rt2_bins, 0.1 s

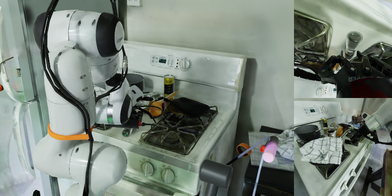R 505 138 36, 56 16 -81, -27 96 0, 59. Camera -484 -442 656, 82 41 -40, 44 -90 -1

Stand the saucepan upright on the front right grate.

0 124 127 146 128 128 128 87
